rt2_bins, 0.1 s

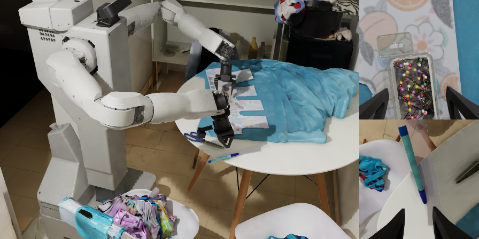R 645 -96 82, 19 11 -98, -48 88 0, 32. L 519 359 42, 7 -36 -93, -98 -22 1, 66. Camera 931 -1452 1140, -28 78 -56, 94 34 0

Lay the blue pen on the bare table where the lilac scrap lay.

0 129 127 117 127 127 130 160 127 128 137 125 128 126 62
